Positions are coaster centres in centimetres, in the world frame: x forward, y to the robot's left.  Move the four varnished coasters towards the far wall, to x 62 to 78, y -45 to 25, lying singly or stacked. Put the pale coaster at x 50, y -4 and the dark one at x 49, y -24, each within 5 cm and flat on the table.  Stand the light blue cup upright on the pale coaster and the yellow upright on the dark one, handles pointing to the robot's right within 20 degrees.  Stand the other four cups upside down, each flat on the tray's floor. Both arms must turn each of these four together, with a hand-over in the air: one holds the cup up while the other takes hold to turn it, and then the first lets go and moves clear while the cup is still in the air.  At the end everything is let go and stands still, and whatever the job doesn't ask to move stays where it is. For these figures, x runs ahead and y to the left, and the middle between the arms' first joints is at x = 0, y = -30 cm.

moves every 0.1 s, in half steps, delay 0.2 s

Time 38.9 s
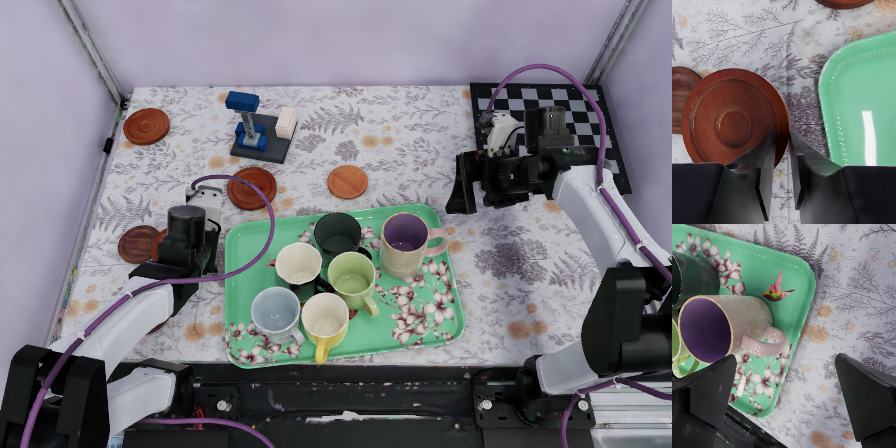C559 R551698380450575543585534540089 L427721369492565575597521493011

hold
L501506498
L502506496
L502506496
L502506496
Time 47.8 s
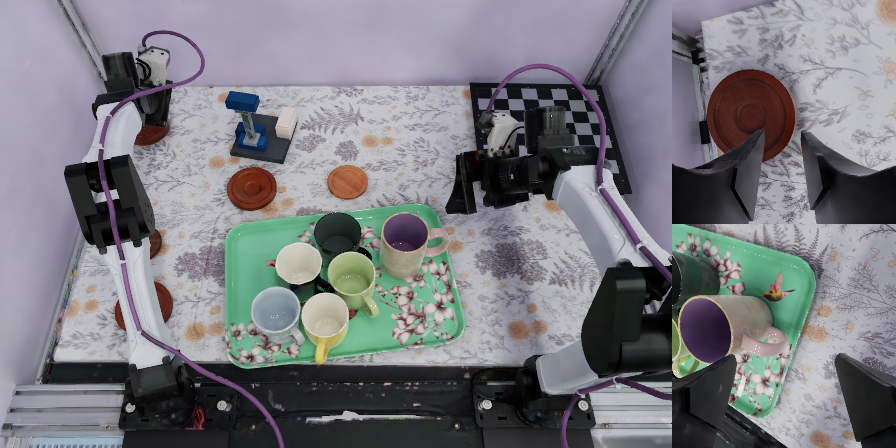C559 R551698380450575543585534540088 L389718455497566575597521485032

L500494500
L500494500
L500494500
L500496500
L508496493501498498500
L516496483500498496500
L535498461500494491500
L552478447504494486500
L566446446511492485500
L572420458518492484500
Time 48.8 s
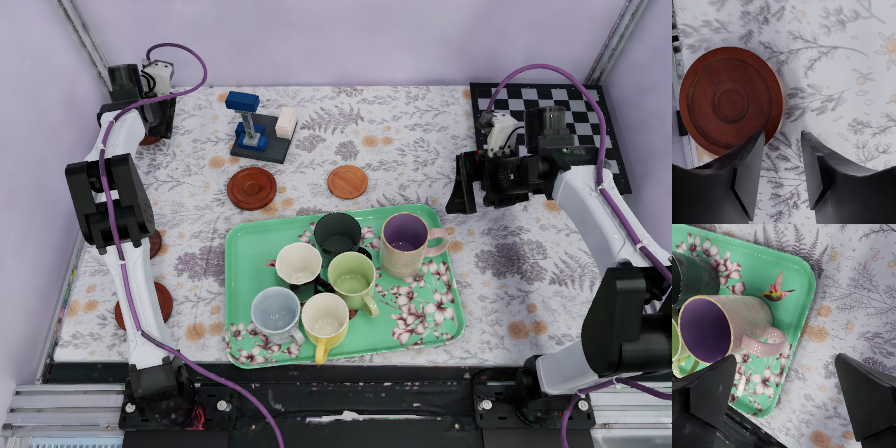C559 R551698380450575543585534540088 L391727449498571571598516486032

L576418468522494486500
L580438463518494484500
L578458454513492482500
L575468450509492480500
L576466448509492480500
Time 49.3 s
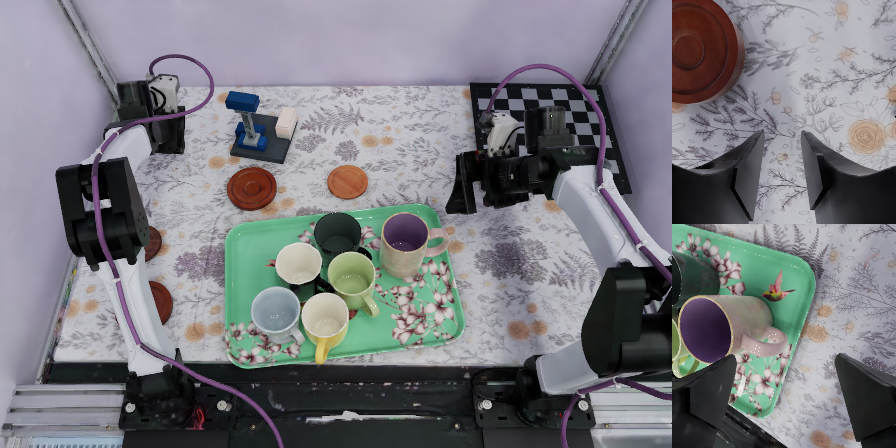C559 R551698380450575543585534540088 L402723437501570572599507492032

L577462451512492479500
L577460451513492480500
L579462452512492479500
L576466453511492481500
L570470457511492481500
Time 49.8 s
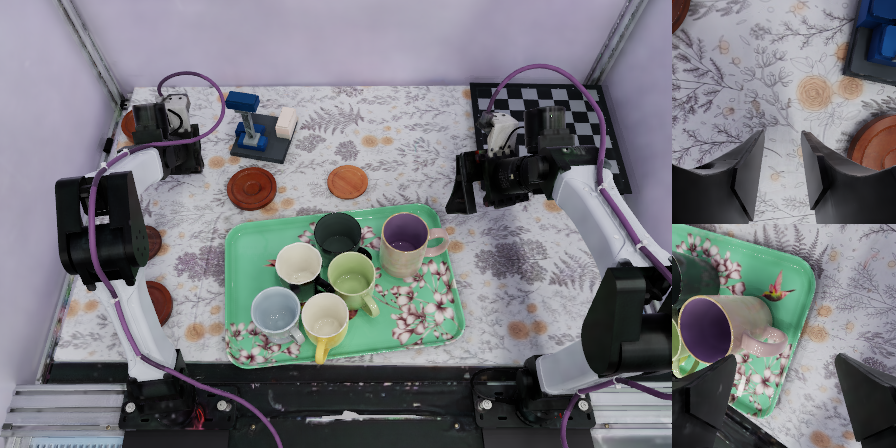C559 R551698380450575543585534540088 L414724423506570572600494497032

L553472469508494486500
L544472476509494489500
L537472481509494491500
L537478477508496493500
L535478481507496494500
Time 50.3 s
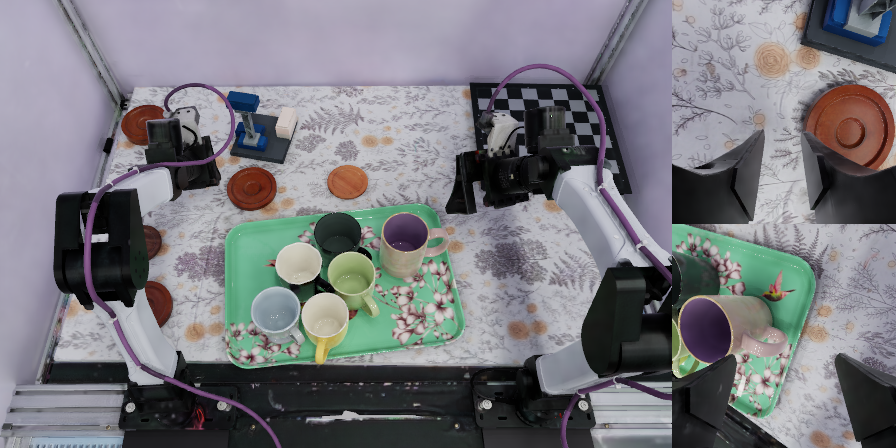C559 R551698380450575543585534540088 L424723415510568573599484501032

L528476486507496494500
L521478492506496496500
L519478493507496499500
L519480491507498499500
L521480487505498498500
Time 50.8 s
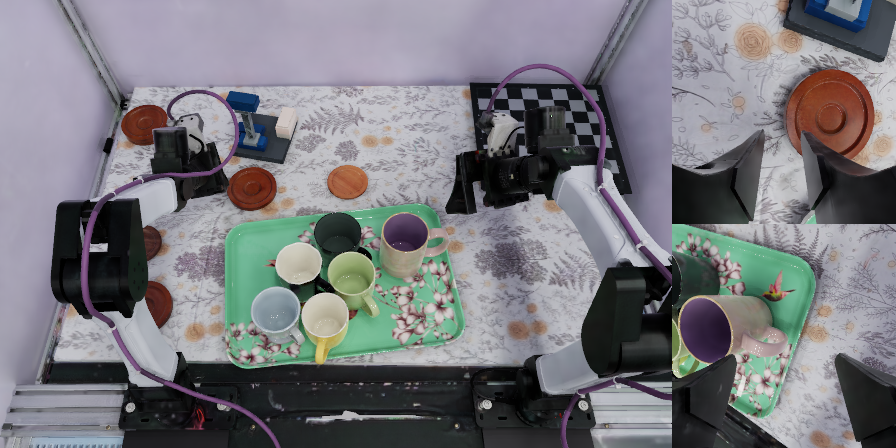C559 R551698380450575543585534540088 L428723411512567573598478503032

L520480489
L515478496506498501500
L512480499505498502500
L509482500505500502500
L504482500505500504500
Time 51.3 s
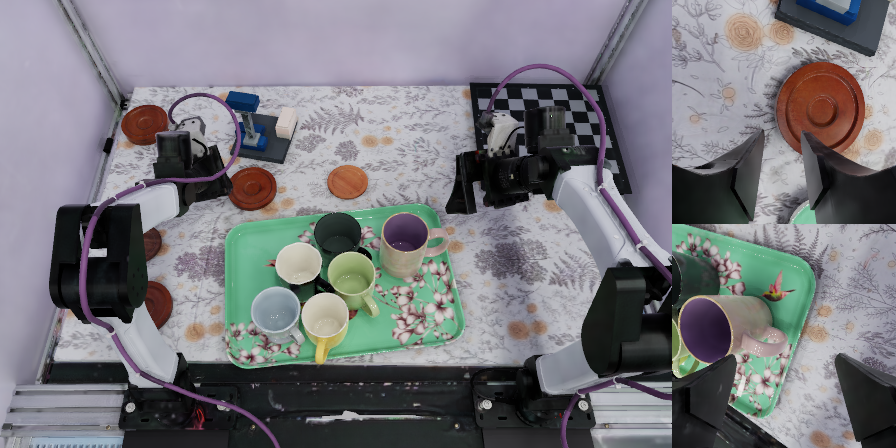C559 R551698380450575543585534540088 L431723409514566574597476504032

L504482500505500504500
L504482500505500504500
L504484500505500504500
L503492499
hold
L498504499
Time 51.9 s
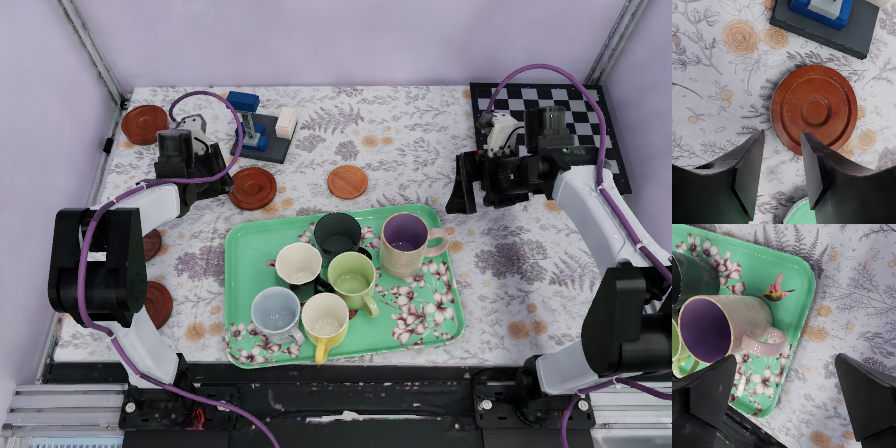C559 R551698380450575543585534540088 L432720409513565575597477503032

L500504500
hold
hold
hold
L501512507
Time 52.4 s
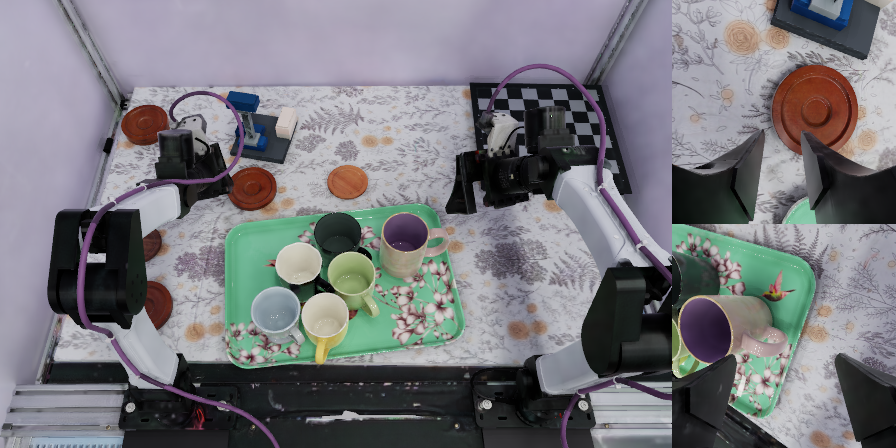C559 R551698380450575543585534540088 L432720409512565575597478504032

L503522512
L505542524
L506566531
L505574528
L504564526
L503542523
L502530521
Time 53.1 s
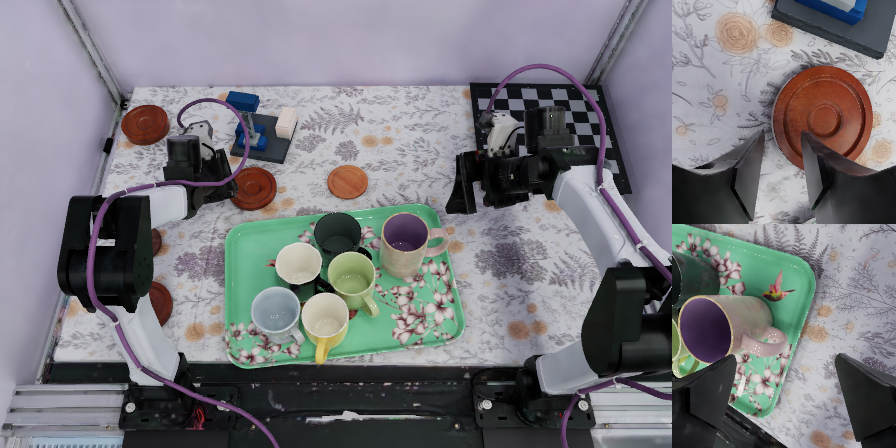C559 R551698380450575543585534540088 L432729411512566574597478504032

L501528513
L501530507
L499528502
L501528498
L500528496
